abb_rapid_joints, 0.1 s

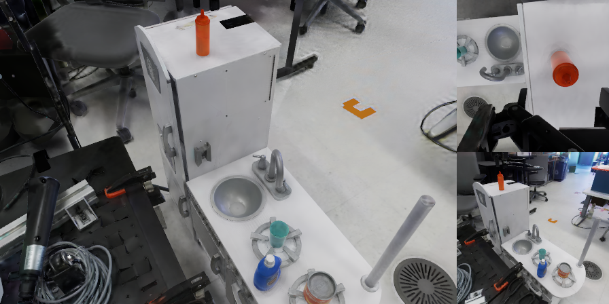R joints 31 30 1 -85 -2 114 33, 589 364 515, -2 -1 -100, 0 100 -1, 80. Camera 300 -343 868, 29 60 -74, 90 -43 0
MoveAbsJ [31.4,29.7,0.8,-85.3,-2.1,113.6,33.3], vmax, fine, tool0;
g_MoveTo 80.2;

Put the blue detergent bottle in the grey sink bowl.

MoveAbsJ [25.3,25.4,0.6,-88.1,0.5,108.1,23.8], vmax, fine, tool0;
g_MoveTo 80.3;
